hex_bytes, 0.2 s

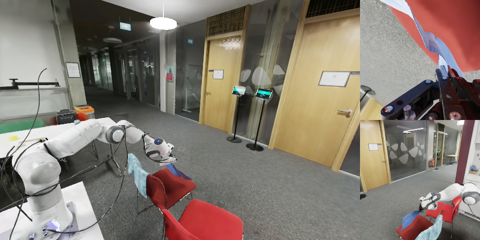R -58 788 1156, 27 86 44, -95 31 -4, 3. Camera 1495, 1 30 95, 100 -3 0

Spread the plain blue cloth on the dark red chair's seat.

803800807800800800FFF
